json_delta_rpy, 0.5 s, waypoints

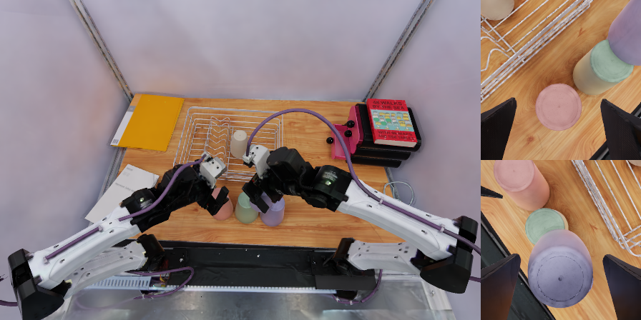R 178 -37 217, 39 58 -71, 83 -56 0, 85. L 189 98 183, 56 -62 -55, -74 -67 0, 85. Camera -115 11 862, 52 2 -86, 2 -100 -1

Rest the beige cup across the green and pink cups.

{"right": {"position": {"x": 7.6, "y": -22.9, "z": 67.0}, "rotation": {"roll": -0.5, "pitch": 0.3, "yaw": -3.6}}, "left": {"position": {"x": 113.2, "y": -25.0, "z": 3.5}, "rotation": {"roll": 2.9, "pitch": 3.5, "yaw": 8.8}, "grip": 1.00}}
